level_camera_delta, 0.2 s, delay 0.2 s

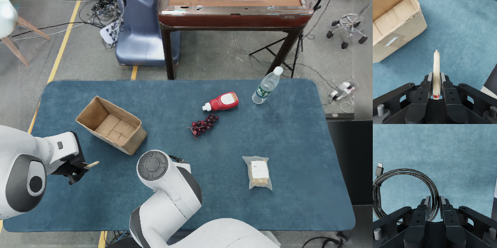R -73 764 85, 0 100 0, 2 0 -100, 15. L -344 668 123, 11 99 4, 46 -1 -89, 10. Camera 883, 0 92 39, 100 0 0

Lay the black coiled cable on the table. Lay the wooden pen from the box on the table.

R416528441500500500485 L495612437501522498490
